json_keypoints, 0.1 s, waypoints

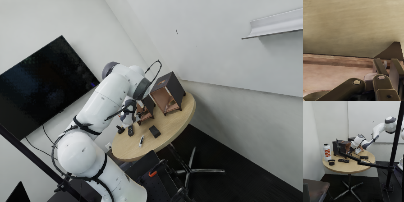R 687 -187 52, 53 -15 -84, 28 96 0, 11. Camera -583 -255 579, 94 -8 -34, -26 -80 -54
{"arm": {"points": [624.1, -168.4, 152.6, 682.8, -201.4, 52.1, 691.6, -171.7, 52.2]}}

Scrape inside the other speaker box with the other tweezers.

{"arm": {"points": [560.7, -168.4, 189.8, 618.1, -206.1, 89.6, 629.3, -169.1, 89.5]}}
